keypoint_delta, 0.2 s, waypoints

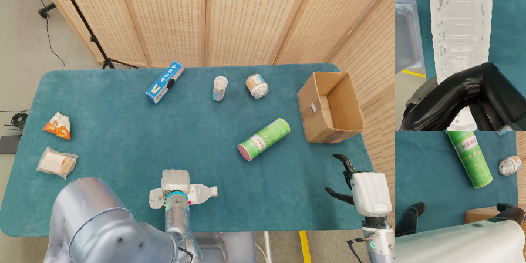R 382 618 118, -39 72 57, 3 -61 79, 96, tips -1 76 138, -6 155 140, -18 81 92, -32 81 77, -46 84 65. L -60 715 68, 19 94 -29, -7 31 95, 59, tips 7 85 128, 23 138 148, 26 73 91, 37 79 72, 53 79 64. Camera 798, -1 93 37, 100 1 0

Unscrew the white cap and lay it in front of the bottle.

R500500500500497504500503496 L501484530558473481546507564t500499501i500500500
